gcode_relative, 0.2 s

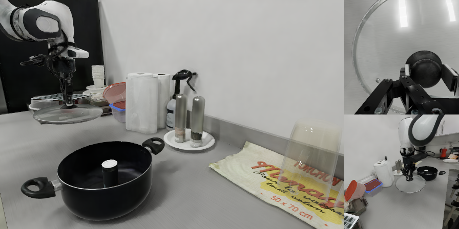R 521 218 197, -4 1 -100, 14 99 1, 46. Camera 281 -612 397, 67 68 -30, 72 -69 2

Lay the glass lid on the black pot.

G91 G1 X-1.9 Y-21.6 Z0.4 A0.2 B0.5 C-0.6 S5.9
